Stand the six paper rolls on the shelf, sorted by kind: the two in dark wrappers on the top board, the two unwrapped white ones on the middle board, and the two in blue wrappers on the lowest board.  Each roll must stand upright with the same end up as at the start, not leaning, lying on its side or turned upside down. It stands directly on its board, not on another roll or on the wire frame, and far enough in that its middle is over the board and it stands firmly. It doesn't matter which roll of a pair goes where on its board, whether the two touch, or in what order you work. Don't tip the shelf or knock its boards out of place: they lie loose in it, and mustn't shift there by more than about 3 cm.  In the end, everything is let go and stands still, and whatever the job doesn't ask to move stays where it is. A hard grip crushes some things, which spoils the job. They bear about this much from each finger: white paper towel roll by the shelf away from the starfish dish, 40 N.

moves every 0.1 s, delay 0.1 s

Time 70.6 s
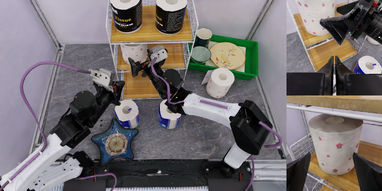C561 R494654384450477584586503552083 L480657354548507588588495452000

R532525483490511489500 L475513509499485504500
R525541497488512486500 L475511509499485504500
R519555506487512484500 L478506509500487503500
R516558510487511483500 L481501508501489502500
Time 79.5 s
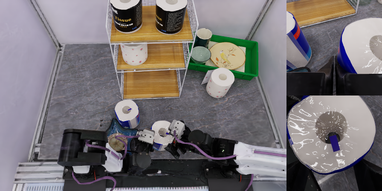C561 R523720318425550543548497587077 L505720330530511595595502469000

R490492495502499511500 L503506495497506492500
R496490495501500510505 L496501497498505494500
R502491494501501507505 L489500499499503497500
R505485495501501505506 L486494500499501499500
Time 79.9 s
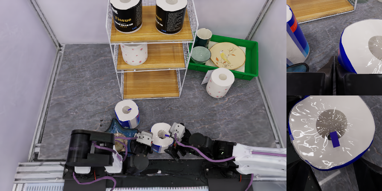C561 R523721317423547543547498588079 L504722329533511594594499467000

R508483496500502503500 L484487502
R508475497 L488471502500499500500
R506464498 L488464502
R500448501 L488460502500499506514
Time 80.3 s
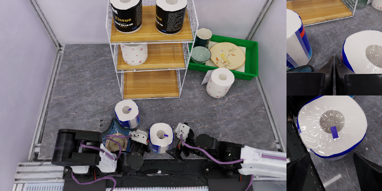C561 R525716316420543542547499588083 L502715329535509593594493466000

R498441503 L489458502500499508506
R494451511500501501492 L486465503498498511507
R489462518500499501492 L481476504497496514500
R478481535501497503481 L473493506495494517516
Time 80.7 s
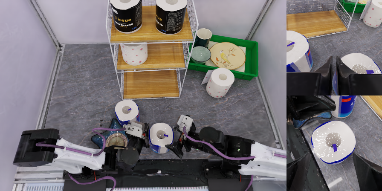C561 R523698317419540543547500588079 L501697329535507593593486466005

R466488544504493506486 L466505509493492518514
R451487553506489512475 L461513511492491517524
R439478557510487518483 L459514512491489515515
R431468560513485523473 L460514512490489513524
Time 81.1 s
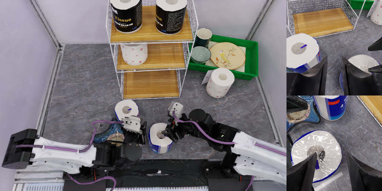C561 R518705331421547540547504588053 L496693331529516594596492471028

R427460563516485526484 L462513511489490511515
R429462564516487525474 L463512512488490509524
R429463564516487524484 L464511512488491508515
R434462558515489523480 L469509511488492507520
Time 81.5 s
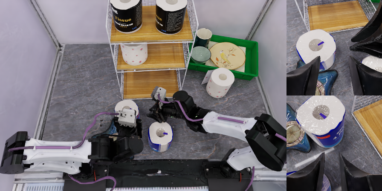C561 R499708349412536531537508593022 L487695335518526595598496483056

R441462552514490522491 L473508509489493506511
R456464538512492519488 L479507505491495505512
R467468528510494515495 L483506503493497505505
R480472515508496511500 L487506501495498504500
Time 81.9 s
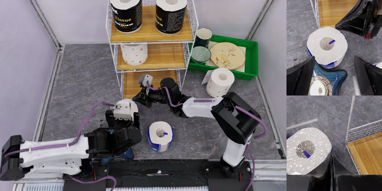C561 R483706364406521525527506596000 L481696338510534593600498490074

R487475509506498509500 L490504500496499503500
R492478506504500507500 L492502500497499502500
R493481507503501506500 L493500500
R494483507503501505500 L493500501
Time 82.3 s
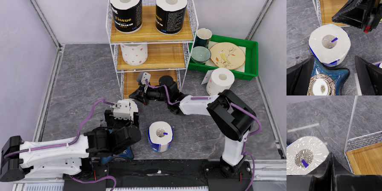C561 R480703366404516523523504597000 L480697338509537592600500490075

R494483507503501505500 L493500501
R495485506502501505500 L493500500
R497491504501501503500 L496500500
R499497502 L498500500
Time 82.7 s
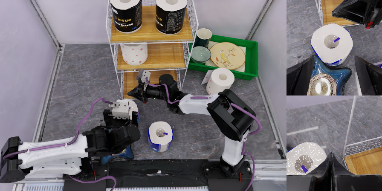C561 R479699367403511523524503597000 L478697338508538592600500491075

hold
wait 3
R501509501 L500504500
R502516501499501498500 L500509500
R502527501 L499520501
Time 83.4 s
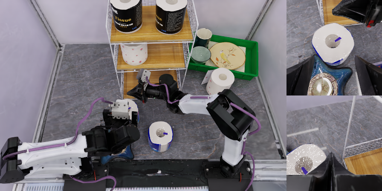C561 R478699367403511523524503597000 L478697338508539592600501491075

R502535501 L499532501
R502545500 L498545502
R503553499 L500550502
R503551496 L502546505
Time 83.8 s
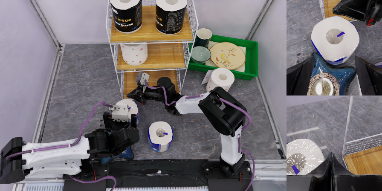C561 R477709368403512523524504597000 L476706338506540592600502492075

R502543495 L504540507
R499527492 L506526510502502497500
R496515489 L507517512502502496500
R494508483502499500500 L509507512502503496500
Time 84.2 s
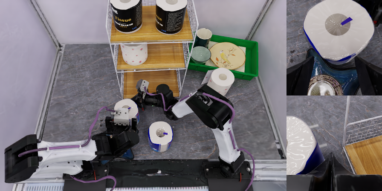C561 R477722369404513524525505597000 L475718340505540591600503493075

R493506478500497500500 L509502511502503497500
R492506472499495499500 L508498508502503498500
R493507469497493498500 L506496506502503499500
R493501469497493498500 L507490504502504499500
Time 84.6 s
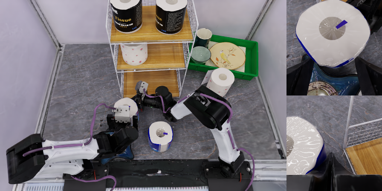C561 R476722368404511526526503596000 L477719343507540591600500492075

R493495469496493498500 L509483503502505499500
R500486474497499499500 L516477503503511498500
R507478479497504500500 L523470504504517498500
R520475486498514501500 L534469506508526496500
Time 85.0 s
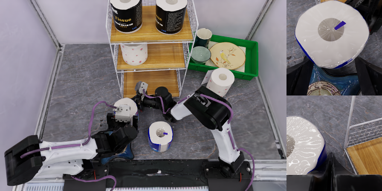C561 R476721368405512528529504596000 L477718343510541591599503488076

R529474492499520502500 L544468507510533494500
R537479494500525503500 L551472507513539490500
R540481494501527503500 L554474505515543488500
R538482493502527504500 L553473504516543486500
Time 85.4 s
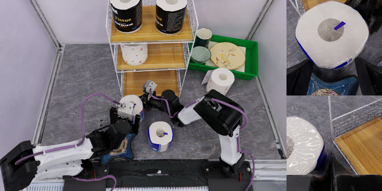C561 R488718369414514549550504586000 L482714345530539587594504466076

R537478494503526505500 L554469503517542484500
R535476494504525506500 L553465502518542483500
R533475493504524507500 L552463500518541482500
R531475491505523508500 L549463498518541482500
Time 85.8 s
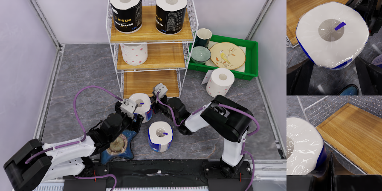C561 R502718371434517573574501567000 L490715349555533576581500441076

R529474490505522508500 L547462497518541482500
R525475489505519508500 L542463497517537482500
R522474490505517508500 L538462499517533483500
R517477491505512508500 L531460501517526484500
